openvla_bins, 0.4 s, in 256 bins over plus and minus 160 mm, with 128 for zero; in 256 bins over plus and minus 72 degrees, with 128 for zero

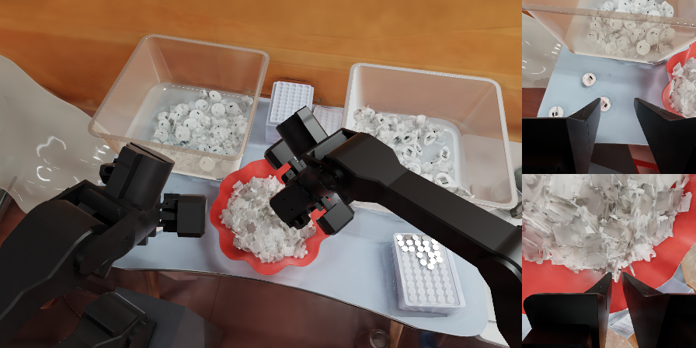R 74 30 642, -17 18 97, -62 -78 4, 12. L -179 55 551, -5 -8 100, 100 4 6, 39. Camera 636, -1 -49 -87

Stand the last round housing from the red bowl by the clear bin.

128 129 131 128 128 128 0 128 128 128 128 128 128 119
